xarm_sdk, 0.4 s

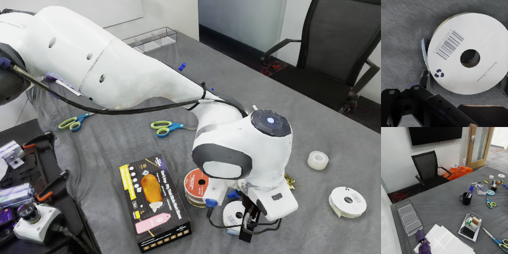R 546 -531 -1, 0 -1 -100, 87 50 -1, 88. Camera 264 -724 629, 40 63 -67, 82 -57 -6
arm.set_servo_cartesian([546.3, -531.3, -0.7, -179.7, 0.7, 120.1])
arm.set_gripper_position(850)

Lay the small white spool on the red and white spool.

arm.set_servo_cartesian([538.6, -521.2, 5.9, -179.6, -0.2, 120.1])
